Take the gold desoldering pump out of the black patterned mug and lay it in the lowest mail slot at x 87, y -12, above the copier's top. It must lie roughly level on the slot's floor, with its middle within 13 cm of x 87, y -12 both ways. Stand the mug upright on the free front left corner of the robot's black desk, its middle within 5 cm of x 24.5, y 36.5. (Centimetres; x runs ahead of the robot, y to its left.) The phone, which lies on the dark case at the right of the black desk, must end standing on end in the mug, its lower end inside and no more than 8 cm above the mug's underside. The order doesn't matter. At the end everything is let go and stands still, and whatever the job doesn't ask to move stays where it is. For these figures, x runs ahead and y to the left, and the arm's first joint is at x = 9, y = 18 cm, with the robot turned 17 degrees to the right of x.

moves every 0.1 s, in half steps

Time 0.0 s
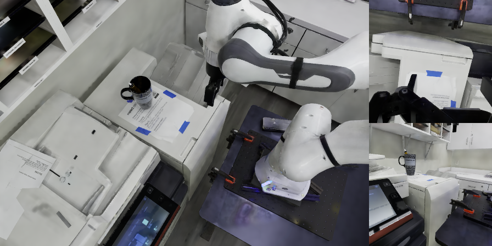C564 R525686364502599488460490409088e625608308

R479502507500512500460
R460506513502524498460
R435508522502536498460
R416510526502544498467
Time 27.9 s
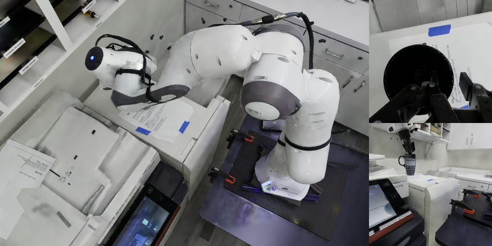C564 R462723391528592527571499429036e547613336

R506502503
R506498501
R504494499
R502492498
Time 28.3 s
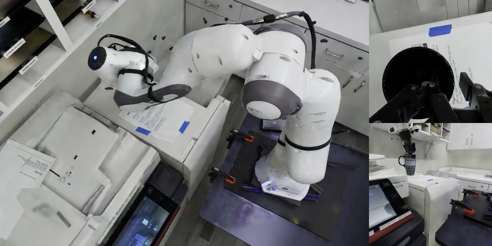C564 R463723392527593526571500429036e548613336

R500494498
hold
hold
hold
hold
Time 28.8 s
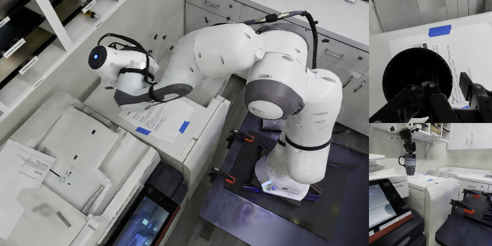C564 R463723392526593526571500430036e549612336

hold
hold
R498502500500500500464
R498502500500500500464
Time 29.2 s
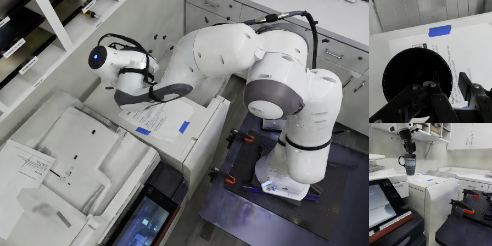C564 R463723392526593526571500430028e549612336

R498502500500502500467
R498502500500502500477
R498502500500502500487
R498502500500502500491
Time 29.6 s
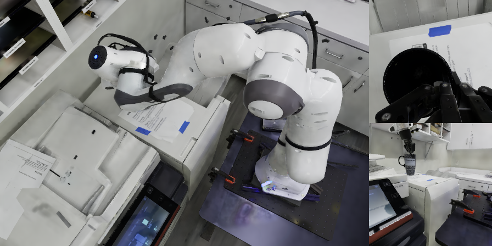C564 R463723392526593526571500430008e549612335

R498502500500502500491
R498502500500502500491
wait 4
R505474493
R510446485
R527444461
R546442437500504500491
R553448430500506500491
R568458420500506500491
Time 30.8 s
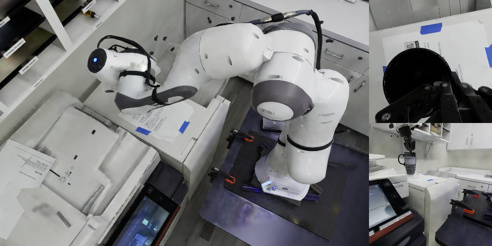C564 R466719385527593526570499429008e552610333

R576464419500506500491
R578470421500506502491
R580470419502506502491
R580470419502506502491
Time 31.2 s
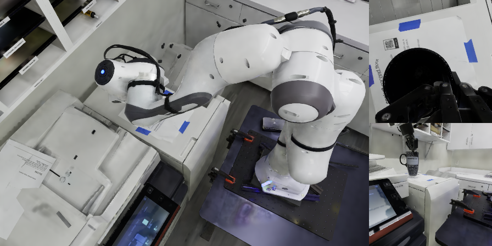C564 R474719374529593525568498427008e560606331

R578470421502506502491
R578470421502506502491
R580470421502506502491
R578472423501506504491
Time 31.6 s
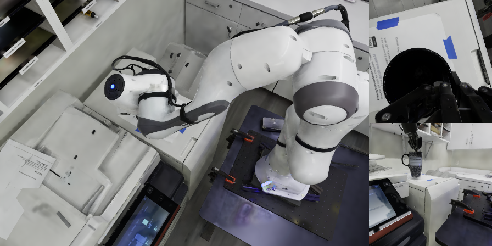C564 R482719362530592524566499425008e568603328

R580472421501506504491
R580472419500506504491
R578472419500506504491
R579472417500506504491
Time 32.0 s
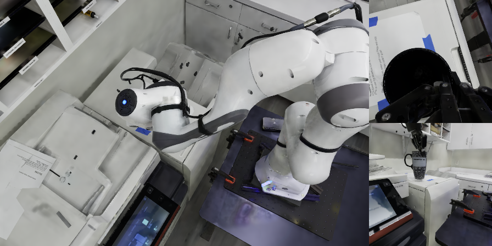C564 R491719351530592525565499424008e577601326

R579474417500508502491
R576474421498508502491
R578474421498508502491
R578474421500508504491
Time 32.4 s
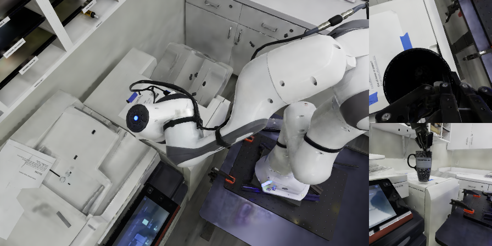C564 R500720340531592524563499422008e584600324

R576474423500506504491
R576474421500506504491
R576476421500506504491
R576476425500508502491
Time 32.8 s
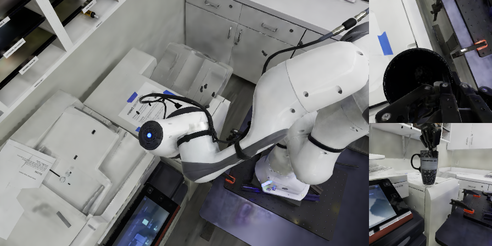C564 R508720328531592523561499421008e592599323

R576476423500508502491
R576476423500508502491
R572476426500508504491
R574478426500508504491
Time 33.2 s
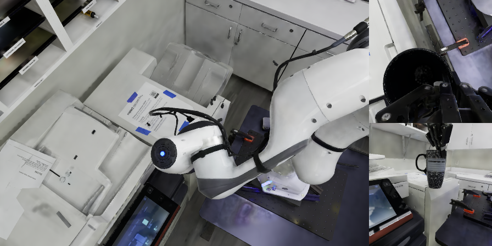C564 R517720316532592522559499419008e599600322

R574478424500508504491
R573478428500506502491
R574478426500506502491
R572480426500506502491
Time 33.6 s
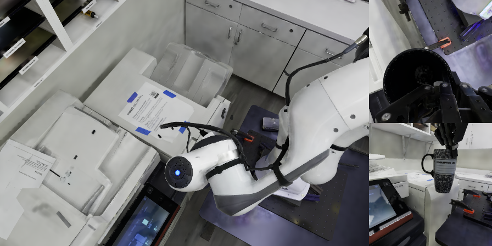C564 R526720305532592521557499418008e605601323

R569480430500508502491
R569480428500508502491
R571480428500508502491
R569480430500506502491
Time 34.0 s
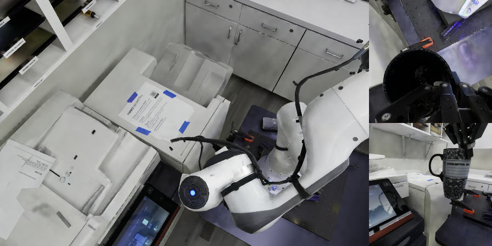C564 R534720294533592520555499416008e610602323

R569490430500508502491
R569498430500508502491
R565504433500510502491
R555526442500508502491
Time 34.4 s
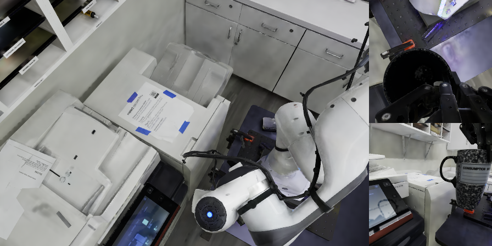C564 R544722283534592520552500415008e612602323

R547546449498506504491
R536558456498504504491
R526566467
R515564478
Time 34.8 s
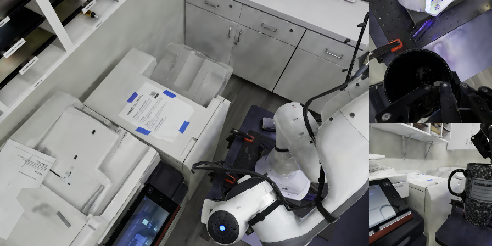C564 R549731278532592520551501414008e609602322

R508558483
R504550486
R504540486
R501528488
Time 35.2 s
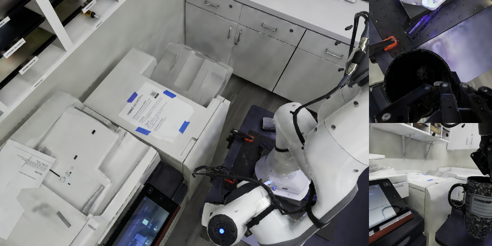C564 R550739277533592520551500414008e602600319

R501520490
R499516492
R499514494
R499514494
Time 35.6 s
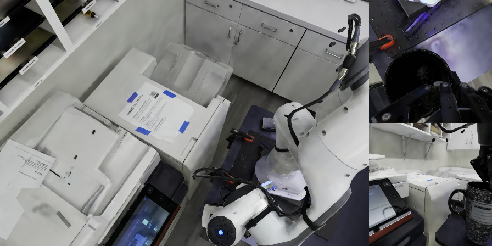C564 R550742276533592520551500414008e598600317

R497514496
R496510498
R496506498
R496504500
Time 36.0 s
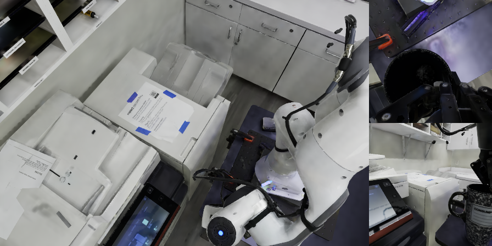C564 R550744276533592520551500414008e597600317

R496504500
R496502500
R496502500
R496502500
R496502500
R496502501
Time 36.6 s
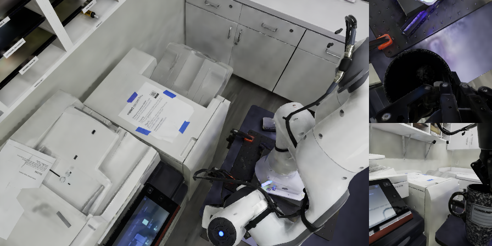C564 R550744276533592520551500414008e597600317

R496502501
R496502501
R496502501
R496502501
R496502501
R496502501498500502540
R496500501498500502540
R496496501498500502540
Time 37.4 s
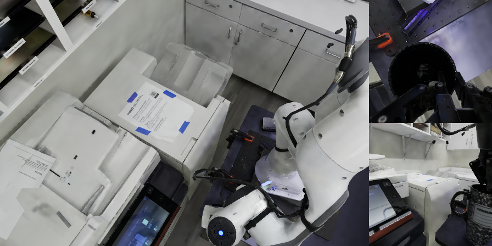C564 R550744275533593519550500414023e597600317

R500492502500500500540
R502466500500500500540
R504440500500498500540
R492416519500502498533
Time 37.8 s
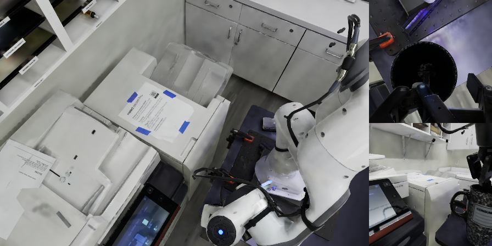C564 R549742276532593519550501413060e599600317

R481400538500504496524
R466416560499508494515
R458440577499508492505
R459464584501508492500
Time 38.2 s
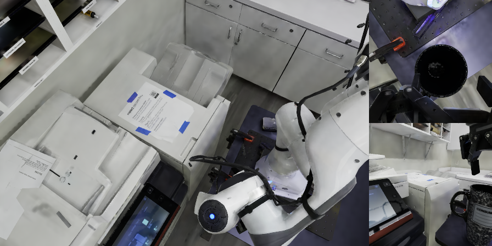C564 R544733282534593516544500410080e606601320

R462478592501506490500
R468482595503506488500
R472484593503506488500
R478486596504506486500
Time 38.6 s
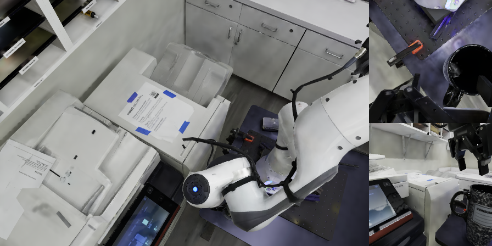C564 R537732295536592514538499407080e605601320

R484486599502506486500
R486486595502506486500
R492488598502506486500
R496488600502506486500
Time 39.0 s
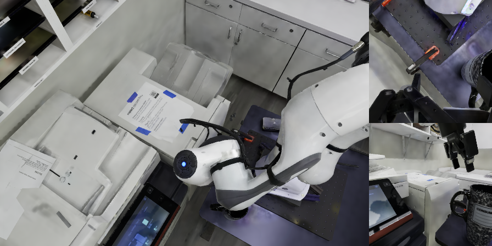C564 R535732308540591512532498405080e603600320

R498490598502506486500
R504492601502506486500
R510496602502506486500
R512496598502506486500
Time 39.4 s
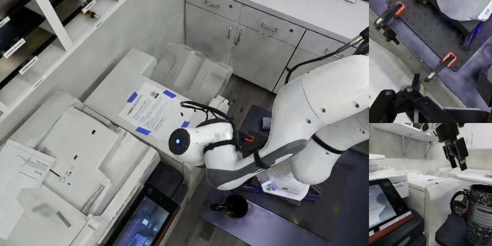C564 R534733322544589510526498403080e601600320

R520500599502508486500
R524504600502508486500
R527504596502506486500
R533508595502506486500
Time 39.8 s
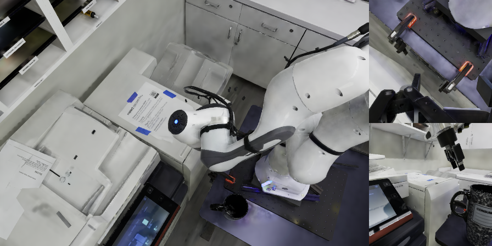C564 R537735335548588508520498402080e598600321

R537512595501506488500
R535514591499506488500
R541518590499508490500
R545522590499508490500
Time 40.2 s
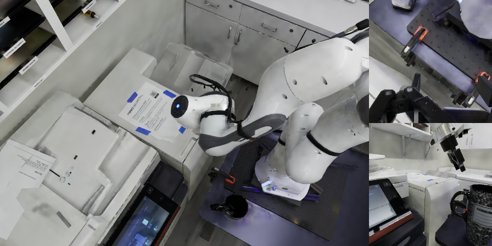C564 R542737347552585505513498401080e594599323

R546524586501508492500
R552526585501506492500
R556530581501506492500
R559528576501506492500
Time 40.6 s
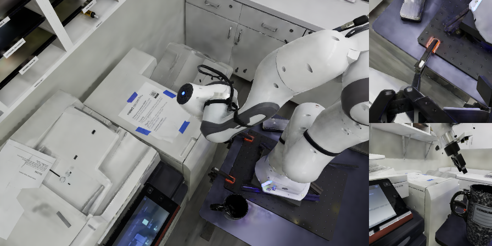C564 R549741359555583502507498400080e590599326

R564530572499508492500
R570532571499508492500
R568530569499506492500
R575532566501506492500
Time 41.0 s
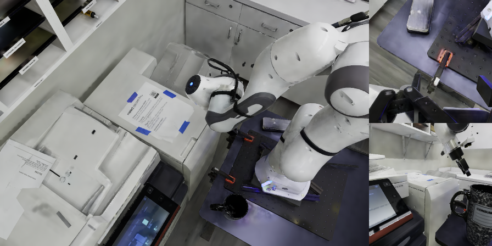C564 R558746368558581499500498400080e587600329

R579534562501508492500
R578532556501508492500
R582534550501508492500
R583534546501508492500
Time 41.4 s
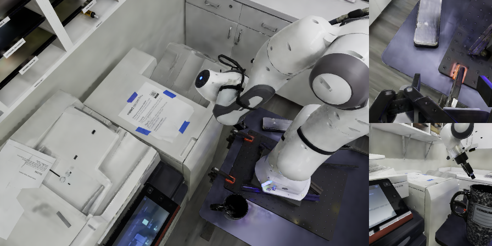C564 R569751375560580495494499400080e583600334

R581532542501508492500
R563522532501504494500
R555518527501504494500
R547516524
